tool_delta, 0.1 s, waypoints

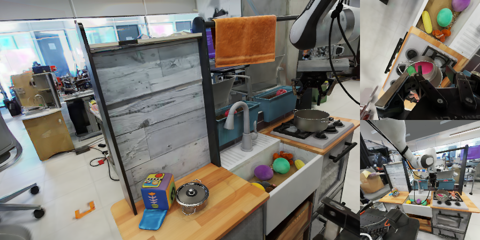R 473 260 723, 0 100 9, -89 -4 45, 55. Camera 538, -5 33 94, 99 14 0

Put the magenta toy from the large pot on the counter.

R449488514499500514500
